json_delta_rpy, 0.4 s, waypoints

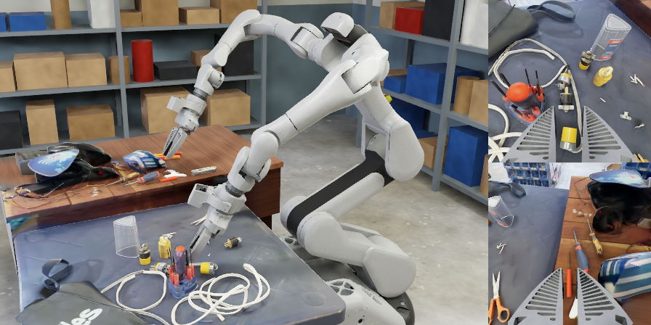R 573 -261 183, 56 14 -82, 23 -97 -1, 24. L 637 311 78, 41 -30 -86, -39 -91 14, 48. Camera 989 1682 864, -33 -88 -34, -94 35 0

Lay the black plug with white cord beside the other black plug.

{"right": {"position": {"x": 0.1, "y": 0.0, "z": 0.1}, "rotation": {"roll": -0.1, "pitch": 0.1, "yaw": 0.0}, "grip": 0.21}, "left": {"position": {"x": 10.6, "y": 3.9, "z": -4.6}, "rotation": {"roll": 0.1, "pitch": 0.1, "yaw": -0.1}, "grip": 0.41}}
